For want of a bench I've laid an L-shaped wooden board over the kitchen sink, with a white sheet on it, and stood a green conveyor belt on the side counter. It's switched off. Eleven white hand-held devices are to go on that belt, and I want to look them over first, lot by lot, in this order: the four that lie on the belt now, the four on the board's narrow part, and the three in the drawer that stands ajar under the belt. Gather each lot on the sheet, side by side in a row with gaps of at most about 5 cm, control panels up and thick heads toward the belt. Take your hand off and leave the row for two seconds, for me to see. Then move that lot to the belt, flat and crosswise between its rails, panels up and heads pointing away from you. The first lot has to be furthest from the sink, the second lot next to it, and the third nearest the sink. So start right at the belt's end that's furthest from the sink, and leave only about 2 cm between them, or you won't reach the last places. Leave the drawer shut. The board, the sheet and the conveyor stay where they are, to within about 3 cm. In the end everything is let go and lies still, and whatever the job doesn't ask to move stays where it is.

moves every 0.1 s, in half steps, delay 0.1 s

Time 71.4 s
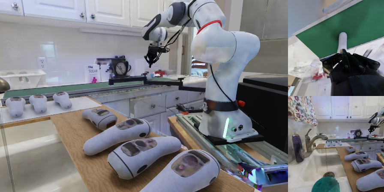C513 R511520612485596526403491477004e554448480

R490506535524498515540
R494506524517498511540
R495502518514496512540
R491496516514496512540
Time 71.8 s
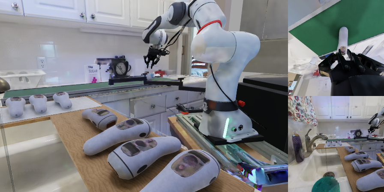C513 R511523617480592534403488477042e555448480

R490494518514496512540
R491496516515496510537
R490496515515496510527
R490496515515496510518
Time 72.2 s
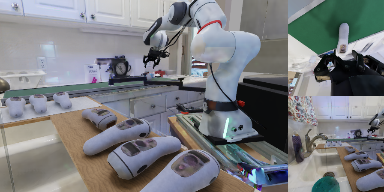C513 R510523620477589540404485476075e556448480

R492496510511496509508
R494494506506496506500
R495492502504496505500
R495490502503496504500
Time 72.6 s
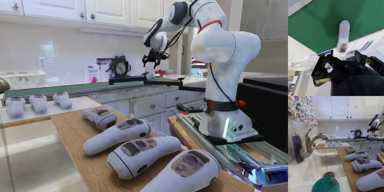C513 R509524621474586543404484476088e557448480

R495490502503496504500
R495490502504496502500
R497492501
R498494499
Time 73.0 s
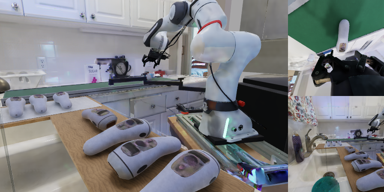C513 R509523622473586544405483474088e557448480

hold
hold
hold
hold
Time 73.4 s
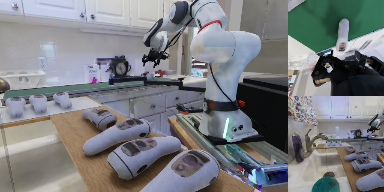C513 R509523622472585544405483473088e557448480

hold
hold
hold
hold
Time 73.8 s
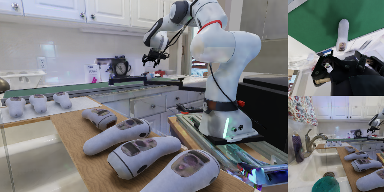C513 R509522621472585544405483473088e557447480

hold
R495522504
R491540509502502496500
R485558515
R479572521502502492500
R478576527502502492500
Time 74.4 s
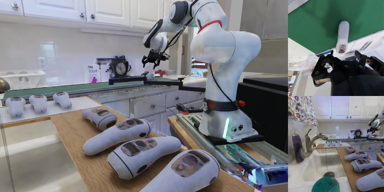C513 R508527620472586544405483473088e557449481

R480570532504504493500
R481556538505504496500
R486546538504504497500
R489536537504504497500
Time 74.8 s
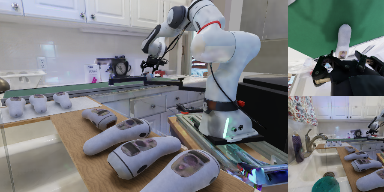C513 R505536621473586543405484473088e555453483

R490530535504504497500
R490528535505504496500
R489526533505504496500
R488526530505504496500
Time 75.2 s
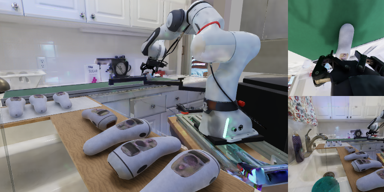C513 R505539622473586543405484473088e554456484

R488526530504504497500
R489524528504504497500
R492518527504504497500
R494514524504504497500
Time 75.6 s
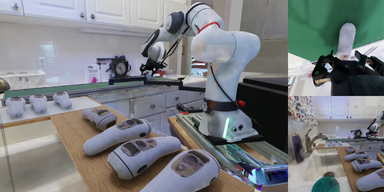C513 R504542623473586543405484473088e554459485

R494510524504504497500
R493510521504504497500
R493510521504504497470
R494508519504504497470
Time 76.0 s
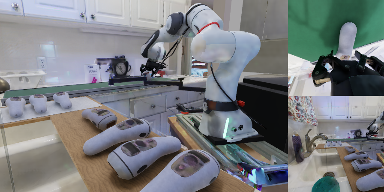C513 R504543624474586543405485473084e553461486

R495500518504504497474
R496490516503502499484
R499486511503502499494
R502486505
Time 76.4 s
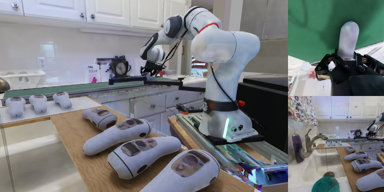C513 R503545626475586545404486474061e552463486

R504486502
R503488499
R502492496
R501496494
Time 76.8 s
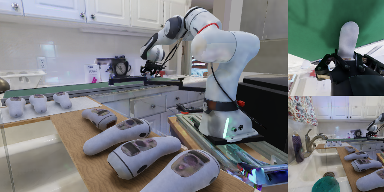C513 R503543627476585546404486475061e552464487

R502500492
R502500492
R502500492
R501498494
R501498494
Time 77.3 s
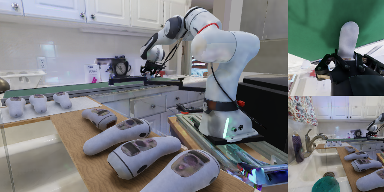C513 R503543627476586546404486475061e552464487

R501498494
R500496496
R500498496
R500498496
R502500496
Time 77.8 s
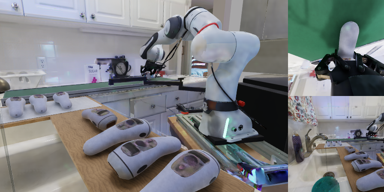C513 R503543627476586545404486475061e552464487

R502502496
hold
hold
hold
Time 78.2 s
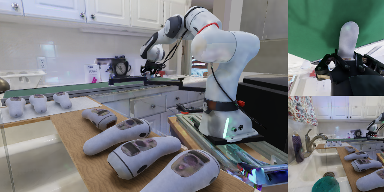C513 R503543626476586545404486475061e552463486

hold
hold
R501498503502500501490
hold
hold
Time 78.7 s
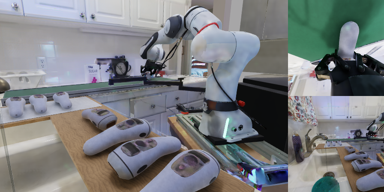C513 R504543626476586545404486475061e552463486

hold
hold
hold
hold
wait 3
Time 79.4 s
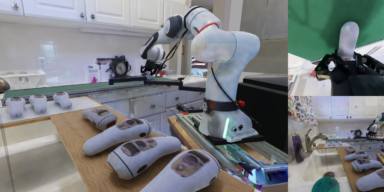C513 R504543626476586546404486475061e552463486

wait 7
R502494496
R502486492
R504474484
R506462476
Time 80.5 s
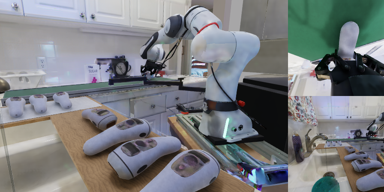C513 R504542626476585546404486475061e552461486

R509444464
R512430454
R514420446
R518414439
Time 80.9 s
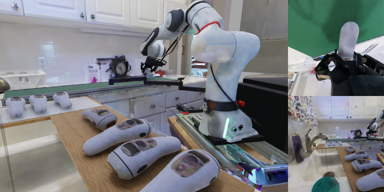C513 R504533623476585546404486474061e554453482

R520412435
R521412434
R516440447
R512468461
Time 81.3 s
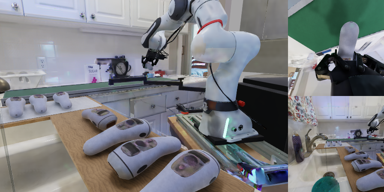C513 R506519616476585547404487474061e555442476

R507494474
R505508487495500502490
R503508495
hold
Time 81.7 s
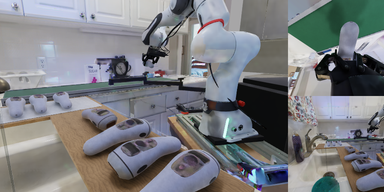C513 R507518612476585546404487474061e556438473

hold
hold
R496498503
R496498503
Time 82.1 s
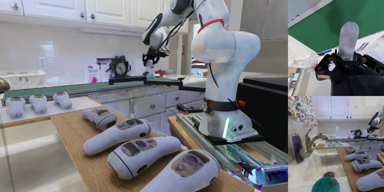C513 R508519612475585546404486475061e557438473

R496498503
R498498504
R500498504
R500500504
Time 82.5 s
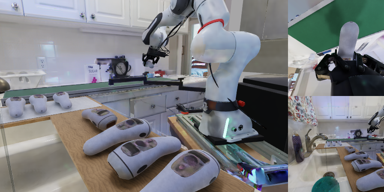C513 R507518612475586545404486474061e557438473

hold
R501502503
R501504503
R501504503
R489502496e494500499
R454502475498498499490e482494490
R403500440496496498490e468482475
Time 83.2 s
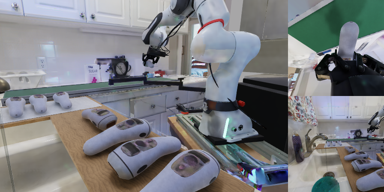C513 R507518612475586545404486474061e556438472

R344498393496492495490e450468454
R297494342494492494490e438452429
R347492363495494493490e453454435
R342486326496494491490e455440416
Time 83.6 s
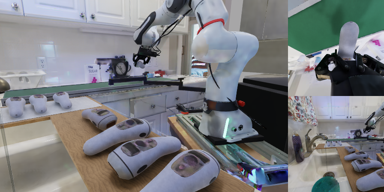C513 R479519597472587540407485467061e549435468

R344486291499494490490e461432396
R326488235500492488490e463422372
R376490286500494491490e477434393
R378488253501492494490e486432380
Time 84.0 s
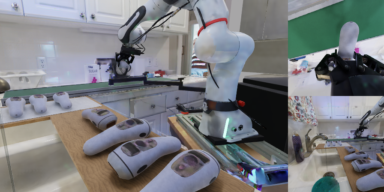C513 R454518571473589537408488462061e542430458

R397488231503492495490e502430373
R442490299505496496490e511444401
R437492258506494497490e520442390
R449492232507490499490e534442384
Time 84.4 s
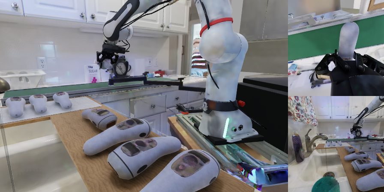C513 R431518531473590533411490455061e538422441

R475494297508494502490e534454409
R480496267507492504490e546454404
R497496261506490506490e557456408
R509500247506488506490e568456410
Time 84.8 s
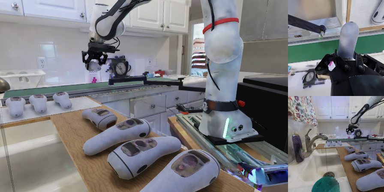C513 R423518500472590533414492450061e540418430

R520502248504488509490e573460417
R533500278504488509490e576466432
R542498333503492511490e571472450
R541496397501496510490e559480468
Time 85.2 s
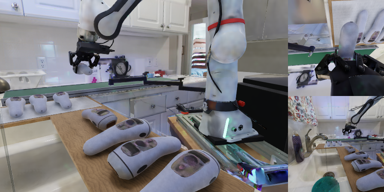C513 R421520463470590532418492443061e545413420

R532494454501500510490e544486483
R523492487501500507490
R515492502501502507490
R511494501501500507490
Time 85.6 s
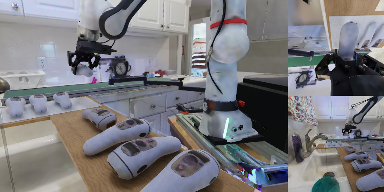C513 R425520453468589531419492442061e550412416

R510494499501500507490
R509494496501500507490
R510494494
R510494494
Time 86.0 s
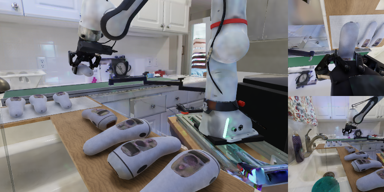C513 R425519454467589531419490442061e551411416

R506496494
hold
hold
R496502503
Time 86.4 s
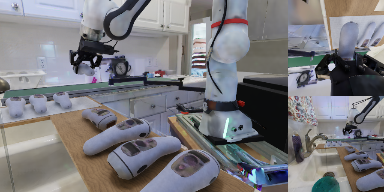C513 R426519453465588532419489442061e552411416

R495502504
R496502503
R496502503
R495502502
R495502502
R495502502
R495502502
R491528509
R485556515
R481580522
R478596527
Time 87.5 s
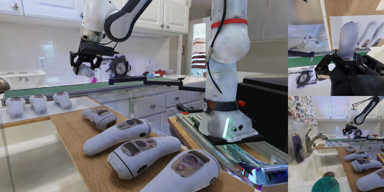C513 R426523454465588532420489442061e549412417

R476600530
R474598531
R471594532
R469592531
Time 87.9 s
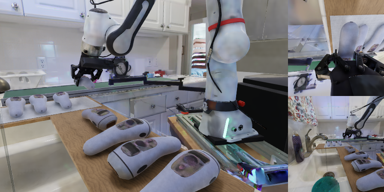C513 R424537457466588532420490441061e540416420

R469580527
R471570523
R474552518
R479538513
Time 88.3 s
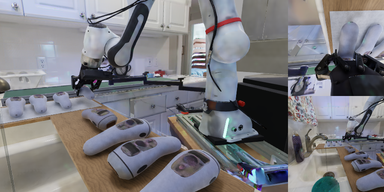C513 R422548460466589531419490442061e532420423

R482520508
R486508504
R489502503
R492498502
